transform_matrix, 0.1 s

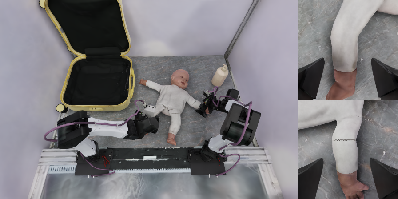R 294 -314 47, 54 66 -52, 78 -62 3, 87. L 182 9 49, 73 -26 -63, -33 -94 1, 82. Camera -181 -8 937, 50 1 -86, 0 -100 -1
right matrix: 0.303 0.785 0.541 0.294 0.422 -0.619 0.662 -0.314 0.854 0.027 -0.519 0.047; gripper: 0.087
left matrix: 0.602 -0.330 0.727 0.182 -0.200 -0.944 -0.263 0.009 0.773 0.013 -0.634 0.049; gripper: 0.082

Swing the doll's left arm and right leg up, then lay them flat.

right matrix: 0.270 0.790 0.550 0.291 0.379 -0.612 0.694 -0.312 0.885 0.021 -0.465 0.046
left matrix: 0.616 -0.354 0.703 0.178 -0.223 -0.935 -0.276 0.011 0.755 0.013 -0.655 0.041; gripper: 0.083
